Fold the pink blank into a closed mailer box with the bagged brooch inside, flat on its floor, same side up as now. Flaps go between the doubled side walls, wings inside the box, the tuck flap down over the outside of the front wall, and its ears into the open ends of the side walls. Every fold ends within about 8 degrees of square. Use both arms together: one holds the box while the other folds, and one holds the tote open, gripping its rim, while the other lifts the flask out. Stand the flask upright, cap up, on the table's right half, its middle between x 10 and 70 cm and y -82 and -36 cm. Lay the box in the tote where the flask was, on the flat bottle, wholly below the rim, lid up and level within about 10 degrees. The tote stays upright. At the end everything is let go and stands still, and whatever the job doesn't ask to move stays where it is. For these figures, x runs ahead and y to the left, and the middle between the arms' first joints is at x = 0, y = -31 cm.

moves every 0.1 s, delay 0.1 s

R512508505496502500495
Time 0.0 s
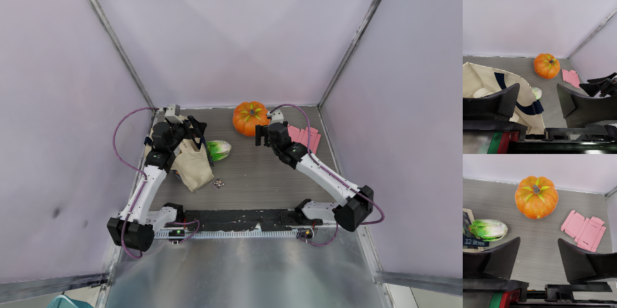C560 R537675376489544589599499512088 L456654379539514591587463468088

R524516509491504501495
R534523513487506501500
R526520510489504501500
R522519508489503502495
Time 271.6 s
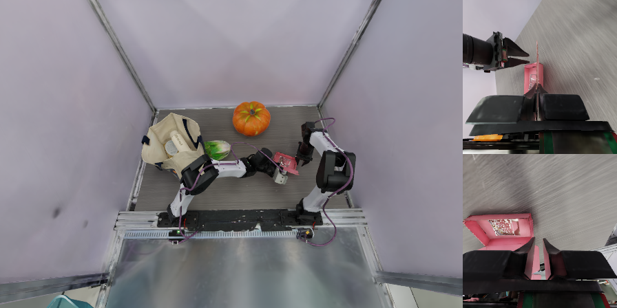C560 R588723360514599508591490460019 L561717349589545502469564429001

R500494503 L498501503
R500498501 L498501503
L498501503
L498501503
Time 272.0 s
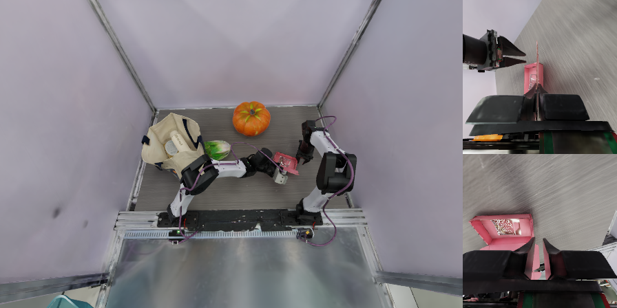C560 R588721362516598510591489459019 L561717349589545502469564429001

L498501503
R489507504497500493481 L498501503
R481512507494500486481 L498501503
R481513507494500486489 L498501503
R489518505493502487500 L498501503
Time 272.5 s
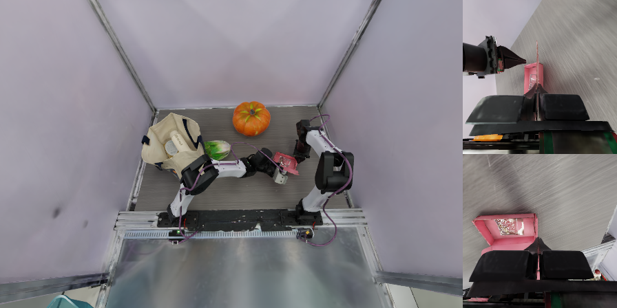C560 R584721363522597510591483462000 L561717349589545502469564429001

R500519500493505487500 L498501503
R505517500494505488500 L498501503
R504517499495503491500 L498501503
R503516498496502493500 L498501503
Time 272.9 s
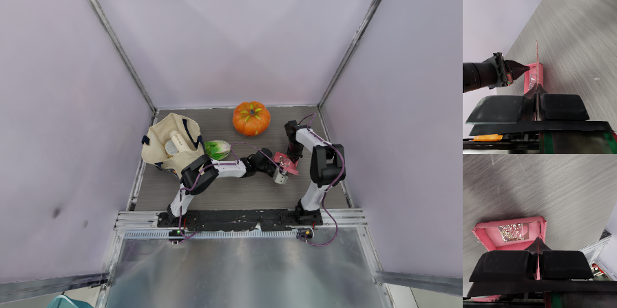C560 R581726364532595504588472462000 L561717349589545502469564429001

R505515498496502494500 L498501503
R507515497497502495500 L498501503
R509514496497501497500 L498501503
R508511496498501498500 L498501503
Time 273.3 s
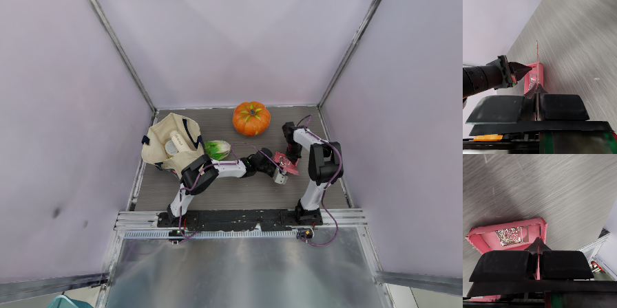C560 R581728364536593503587468462000 L561717349589545502469564429001

R508511495497501498500 L498501503
R509511493497500498500 L498501503
R510511492497500498500 L498501503
R511511491496500498500 L498501503
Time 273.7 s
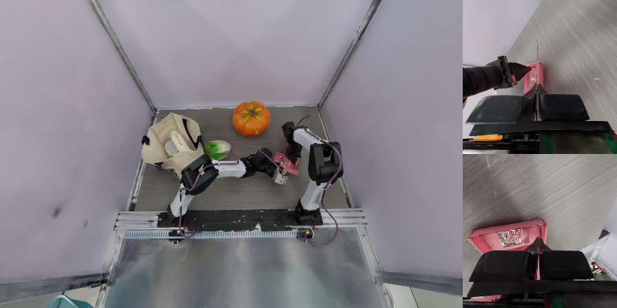C560 R581728365536593504586468461000 L561717349589545502469564429001

R512512490496500498500 L498501503
R513511490496500498500 L498501503
R511511490496499498500 L498501503
R510510491497499498500 L498501503
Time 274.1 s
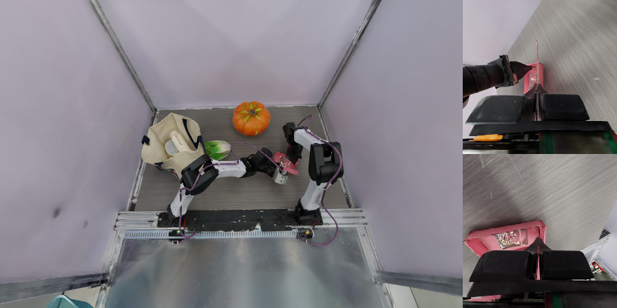C560 R582729365536593503586468460000 L561717349589545502469564429001

R509509492497499498500 L498500503
R509508491497499498500 L498501503
R508508491496499498500 L498501503
R509507491496499498500 L498501503
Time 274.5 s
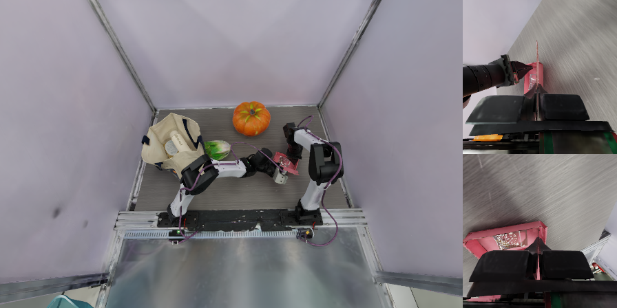C560 R583729365536593504586468461000 L561717349589545502469564429001

R508506491496500498500 L498501503
R508505491496500498500 L498501503
R508504491496500498500 L498501503
R508503491496500498500 L498501503
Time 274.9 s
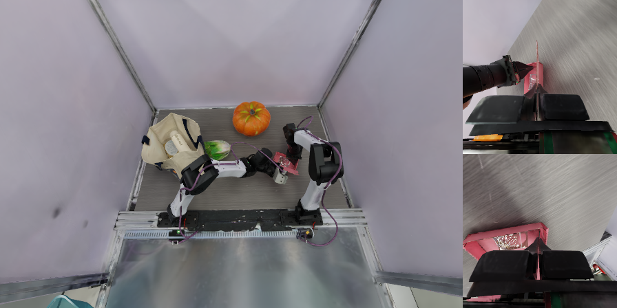C560 R583730365536593505586469461000 L561717349589545502469564429001

R508503490495500498500 L498501503
R508502490495500498500 L498501503
R508501490495500498500 L498501503
R507501490495500498500 L498501503
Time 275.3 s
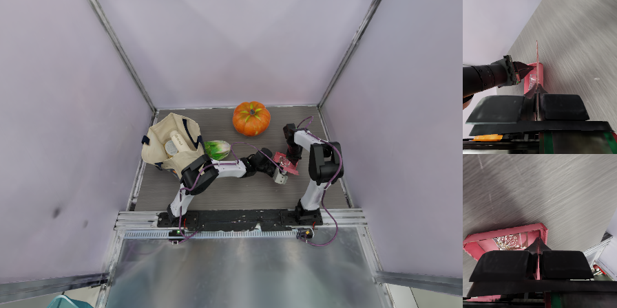C560 R583731365536593505587469461000 L561717349589545502469564429001

R507501490495500498500 L498501503
R507501490495500498500 L498501503
R504500492495500498500 L498501503
R500499493495500498500 L498500503
R497498495495500498500 L498501503
R494497496495500498500 L498501503
R493489497497500501500 L498501503
R491482498498500504500 L498501503
R492482498500507506500 L498501503
R491483498502513507500 L498501503
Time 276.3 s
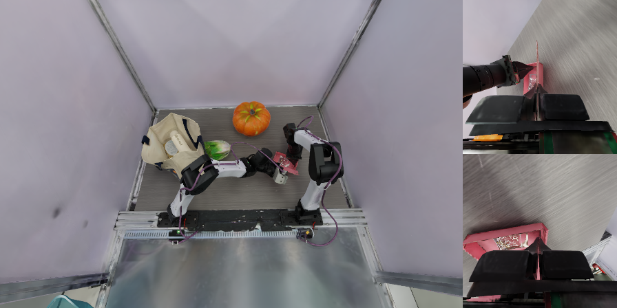C560 R582730364535594503587469461000 L561717349589545502469564429001

R491485499504520507500 L498501503
R490488502506525508500 L498501503
R488490506507528509500 L498501503
R486491508508529509500 L498501503
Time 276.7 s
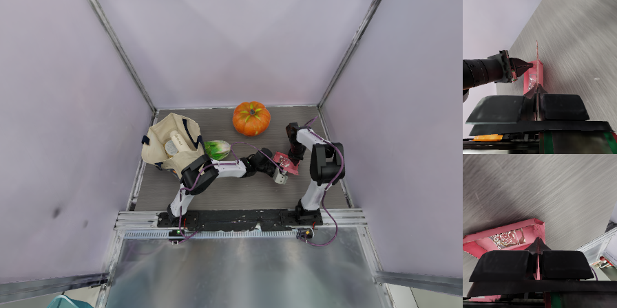C560 R584728362534594498580470449000 L561717349589545502469564429001

R485491510509530509500 L498501503
R484492510509531509500 L498501503
R484492510509531509500 L498501503
R485492511510531509500 L498501503
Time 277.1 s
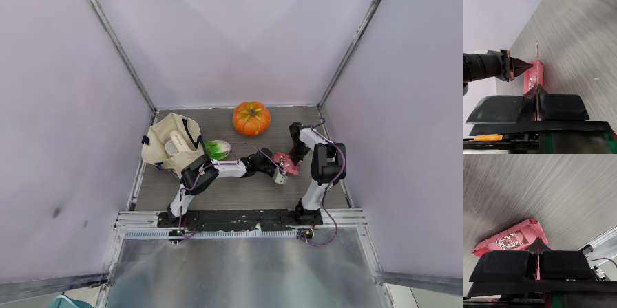C560 R584728361530595494565474429000 L561717349589545502469564429001

R485491511510531509500 L498501503
R485491511510531509500 L498501503
R485491510510531509500 L498501503
R485491509509531509500 L498501503
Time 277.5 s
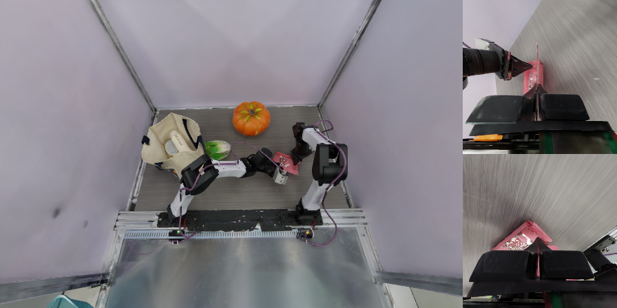C560 R583727362526596492545481413000 L561717349589545502469564429001

R486493507508531509500 L498501503
R486494505507531510500 L498501503
R486496503506531510500 L498501503
R486496501506531510500 L498501503
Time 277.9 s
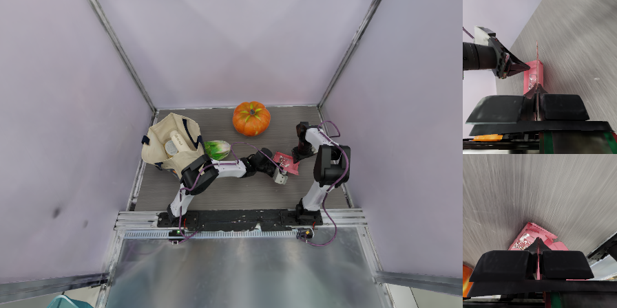C560 R583726364520598493521489403000 L561717349589545502469564429001

R485496502506531509500 L498501503
R485496503506531509500 L498501503
R486496505507531509500 L498501503
R487496505507531510500 L498501503
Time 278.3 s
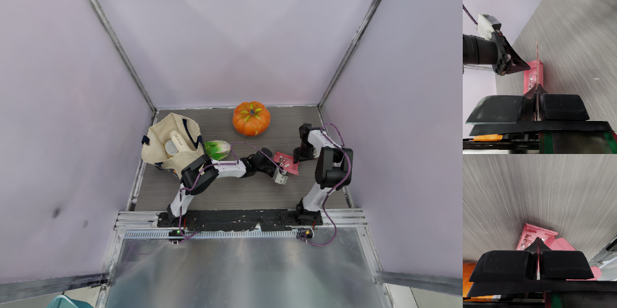C560 R583726363515599492495493400000 L561717349589545502469564429001

R487496505507531510500 L498501503
R487496508508531509500 L498501503
R487496509507524508500 L498501503
R487496509506516507500 L498500503
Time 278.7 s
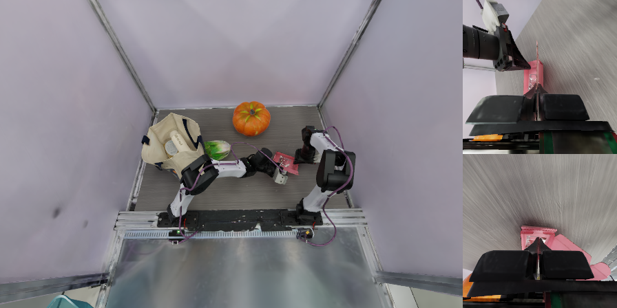C560 R583726362510599493470496405000 L561717349589545502469564429001

R488496510505510506500 L498501503
R489496509504506506500 L498501503
R489497508503505506500 L498501503
R489497507503504506500 L498501503
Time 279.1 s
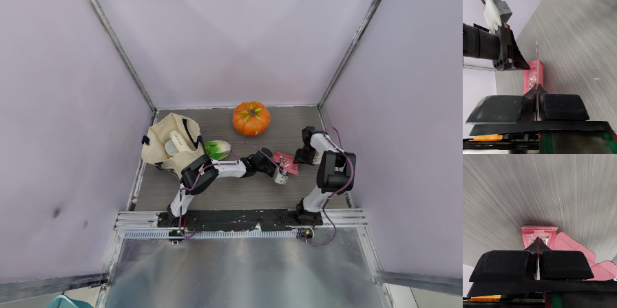C560 R582726362508600495462498407000 L561717349589545502469564429001

R491497506503503505500 L498501503
R493497505502502503500 L498501503
R495497503 L498500503
R498498502 L498501503
